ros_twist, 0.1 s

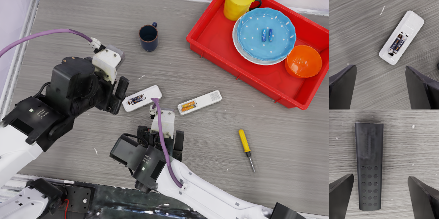R 179 11 62, 46 -8 -88, -1 -100 9, 70. L 318 162 162, 64 -29 -71, -41 -91 0, 63. Camera 145 1 756, 22 2 -98, 13 -99 0

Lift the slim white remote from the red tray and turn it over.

right_twist: {linear: {x: 0.001, y: -0.004, z: -0.009}, angular: {x: -0.03, y: -0.02, z: 0.00}}
right_gripper: {position: 0.071}
left_twist: {linear: {x: 0.000, y: 0.000, z: 0.000}, angular: {x: 0.00, y: 0.00, z: 0.00}}
left_gripper: {position: 0.063}
